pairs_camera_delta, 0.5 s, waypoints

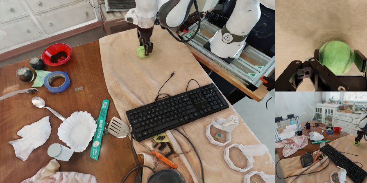R 35 -221 792, 0 47 88, 37 82 -44, 62. Camera 638, 1 -47 -88

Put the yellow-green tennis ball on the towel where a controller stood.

position x=-7 y=+1 z=-5 rotation rx=+0.5 ry=-0.8 rz=-0.2 grip=+25
